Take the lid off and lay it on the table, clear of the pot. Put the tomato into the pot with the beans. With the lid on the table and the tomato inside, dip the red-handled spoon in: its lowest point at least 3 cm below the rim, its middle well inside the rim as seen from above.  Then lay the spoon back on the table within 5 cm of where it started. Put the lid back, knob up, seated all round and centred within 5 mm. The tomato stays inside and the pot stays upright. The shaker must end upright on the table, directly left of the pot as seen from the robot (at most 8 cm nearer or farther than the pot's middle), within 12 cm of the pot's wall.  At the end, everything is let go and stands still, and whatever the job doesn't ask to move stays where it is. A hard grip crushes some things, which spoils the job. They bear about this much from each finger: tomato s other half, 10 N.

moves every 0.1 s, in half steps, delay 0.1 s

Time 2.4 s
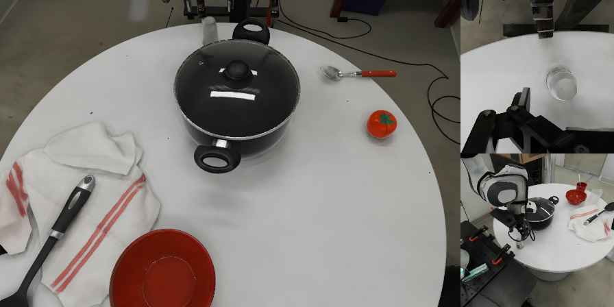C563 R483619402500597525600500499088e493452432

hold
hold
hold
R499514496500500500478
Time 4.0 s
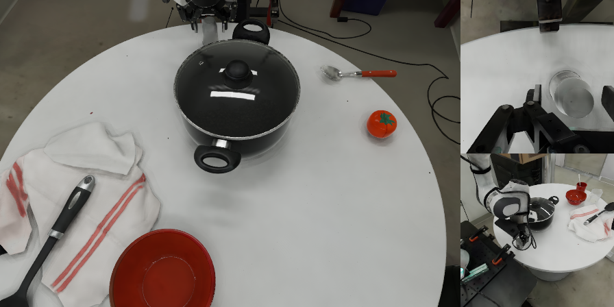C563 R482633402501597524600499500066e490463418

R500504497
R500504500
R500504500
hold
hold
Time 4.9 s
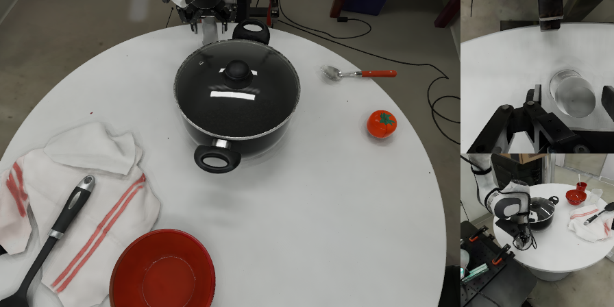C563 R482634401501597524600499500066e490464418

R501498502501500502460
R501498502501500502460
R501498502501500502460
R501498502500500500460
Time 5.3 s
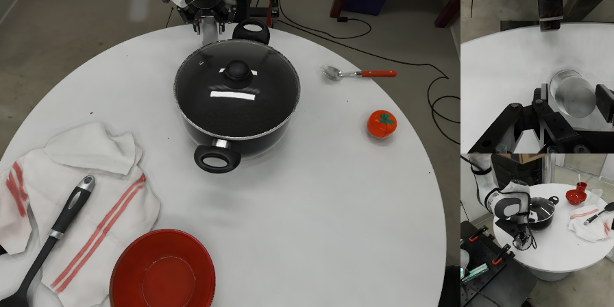C563 R482634401501597524600500499048e490464418

R503498500500500500460
R503500500500500500461
R503498500500500500461
R503500500500500500461
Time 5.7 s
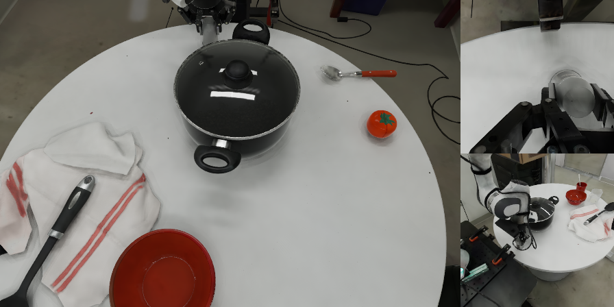C563 R482634401500597524600500499039e490464418

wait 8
R501480502
R500462500
R503418497
R509376495
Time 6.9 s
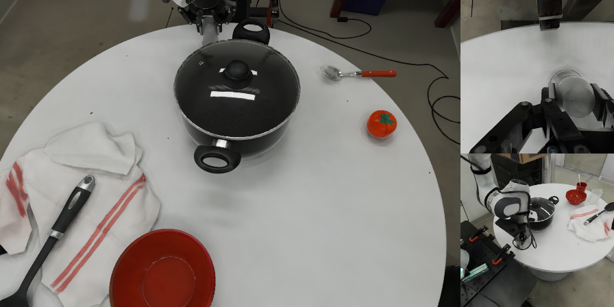C563 R482633401500597524600500499039e491462420

R526336484
R542312475
R566316457
R586328446
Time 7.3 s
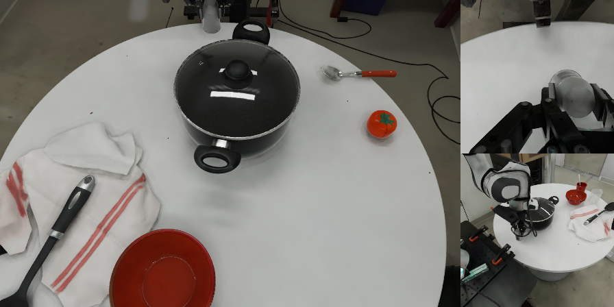C563 R485615396500597525600500499039e495451434

R604364431
R614396415
R622436400
R624464390
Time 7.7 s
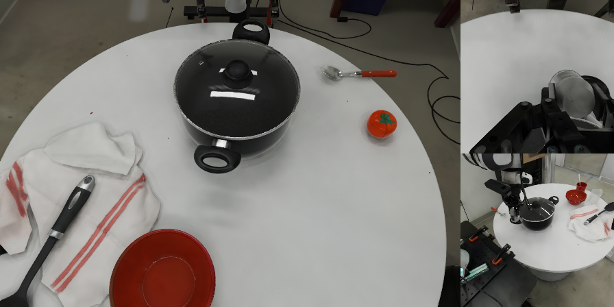C563 R501595385500597523600500500039e502444449

R626492383
R625512379506502498490
R626534376507502499490
R626550373507502499490
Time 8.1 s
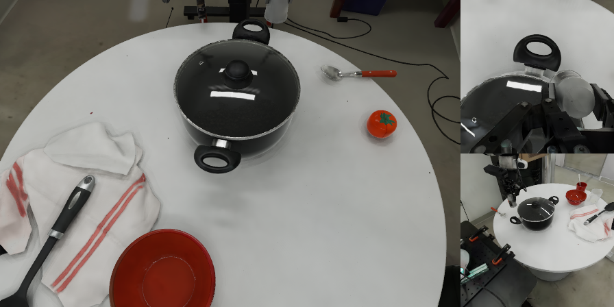C563 R520591370499598521600501500039e506446443

R622570374507502499490
R616586377507500499490
R599612388507500499490
R587632395507500502490
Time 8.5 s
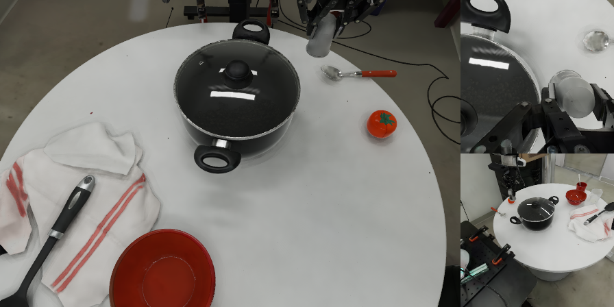C563 R539598354501598522600499500039e511456426

R564650415507500502490
R546662427
R523650447
R507634455
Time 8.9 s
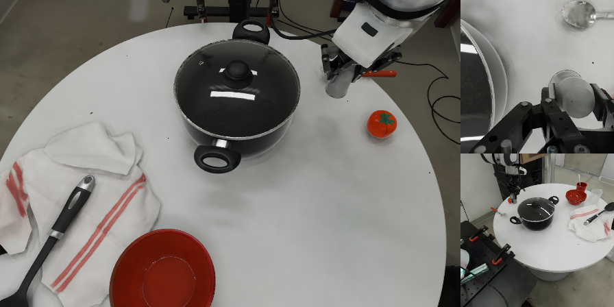C563 R551617345501597525600499500039e516472410

R496598464
R493568470
R492538472
R492518475
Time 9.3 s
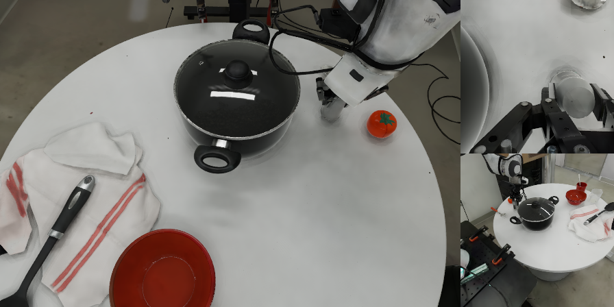C563 R552632343501596527600499499039e518484403

R490508479
R490506482
R488508486
R488508489
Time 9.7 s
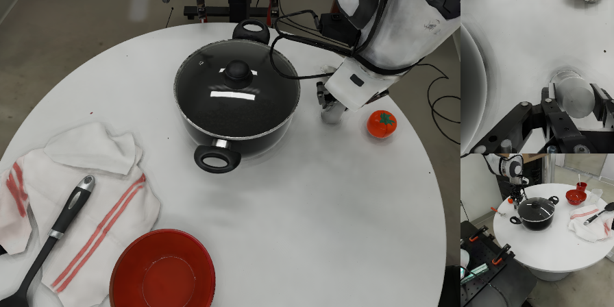C563 R552633342501597526600499500039e518485402

R494508492
R497506497
hold
hold
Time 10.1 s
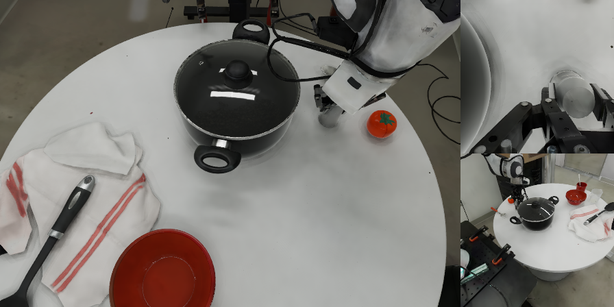C563 R551634340500597525600500500039e518486402

hold
R500502500499500498523
R500502500499500498523
R501502502500500500523
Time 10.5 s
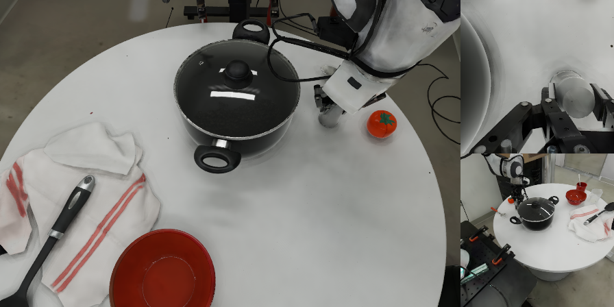C563 R551634340500597525600500500042e518486402

R500500503500500500517
R500498503500500500508
R500496500
R498496501
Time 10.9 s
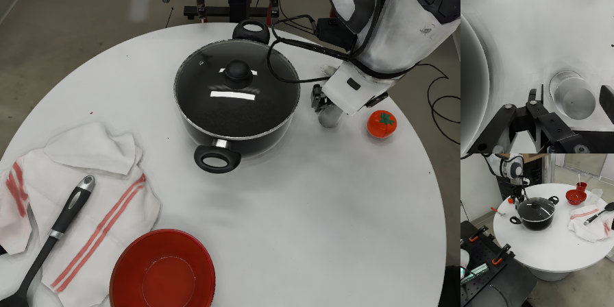C563 R551634340500597524600500500062e518486402

R498496501
R500496503
R500496503
R500496503
R498496501
R498496501
R500496503
R500478503
R500460503
R495418504
R491384508
R464356517501500502500
R441340523500500500500
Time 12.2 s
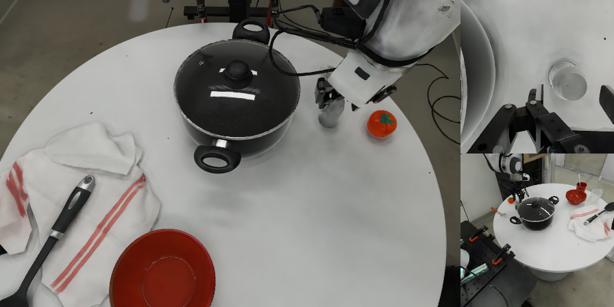C563 R551625337500598522600500500062e517481405

R402350530494500500500
R373368536490500498500
R349398541486498499500
R336422538482496497500
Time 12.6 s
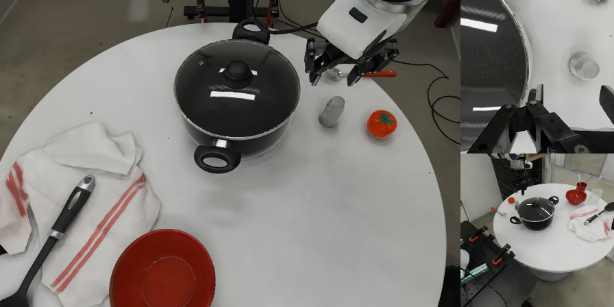C563 R538605337499599517600501498062e512466415

R337446536477496498500
R340460533477496498500
R361472528480494498500
R382478524486494499500
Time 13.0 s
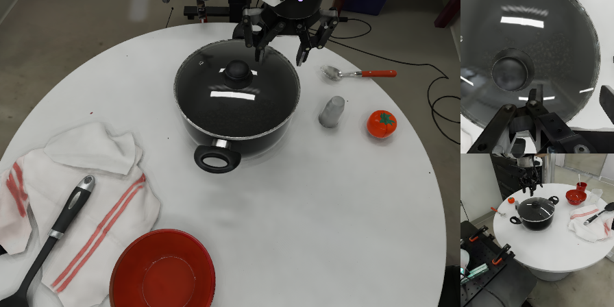C563 R514597340499600506600501497062e504456425

R415484517490494498500
R441488511493494498500
R471492506496494498500
R490494503497494497500
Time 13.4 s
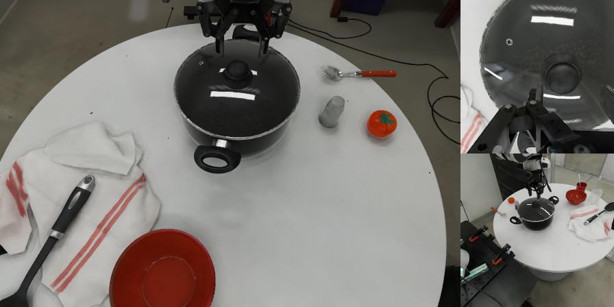C563 R500595342499600501600501497062e500453430

R498494501
R500494500
R500492500
R500492500
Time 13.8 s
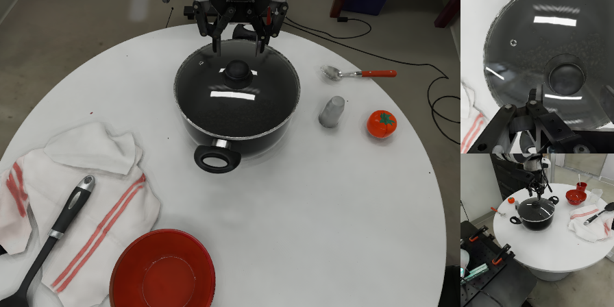C563 R499596342499600501600501498062e499453430

R500494500
R498496501
hold
hold
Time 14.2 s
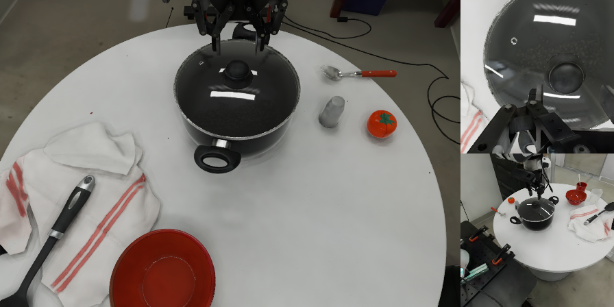C563 R499595342500600500600500500062e499452431

hold
hold
hold
hold
hold
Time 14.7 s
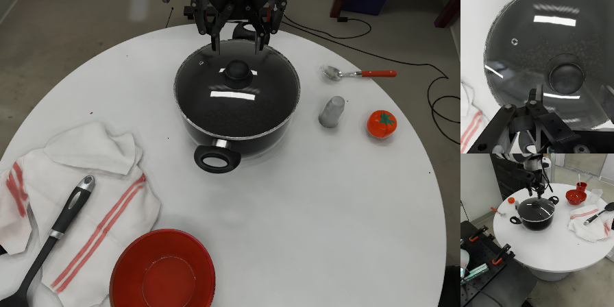C563 R499595343500600500600500500062e499452431

R501514492
R501526486
R500550484
R500574484
R500578484
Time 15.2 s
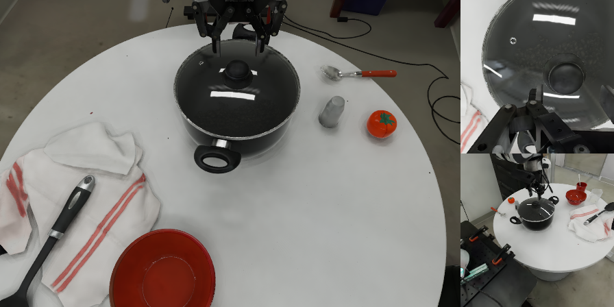C563 R499596342501600500600499500062e499453429

R498574486
R497554490
R493536495
R493522495
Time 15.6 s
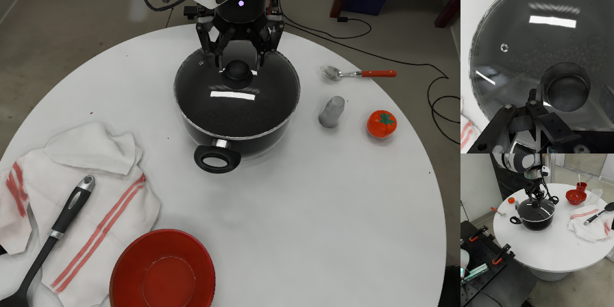C563 R500605343502600500600498500062e498457424

R494514492
R494512492
R494512492
R492512494
R492512494
R494512492
R494510492
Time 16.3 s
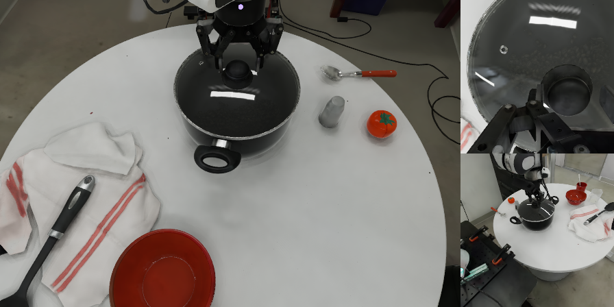C563 R499606343502600500600498500062e498457424

R496508493
R499504493
R502500496
R503498497
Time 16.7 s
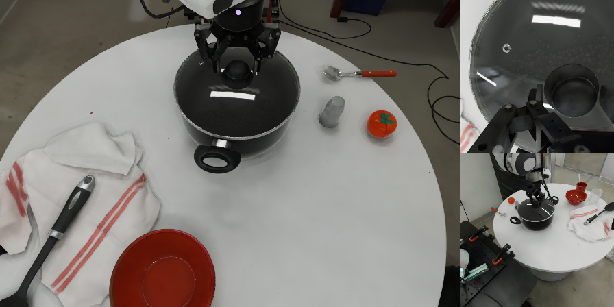C563 R498607342501600500600499500062e498458422

R503498500
hold
hold
hold
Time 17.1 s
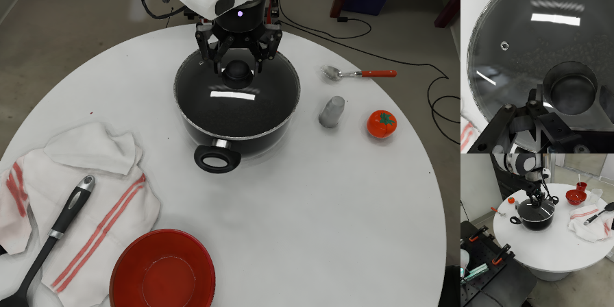C563 R499607342500600500600500500062e498459422

hold
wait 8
R500498503500500500460
R500498503500500500460
R500498503500500500460
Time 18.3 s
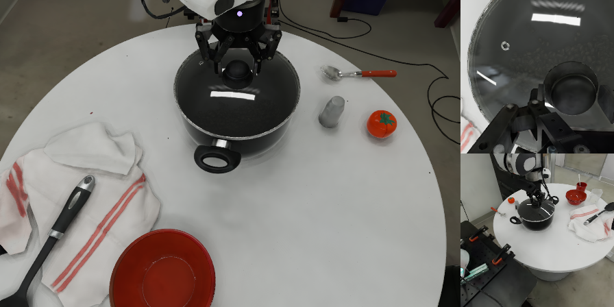C563 R499607342500600500600500500054e498459422

R500498503500500500460
R500498503500500500460
R500498503500500500460
R500498503500500500460
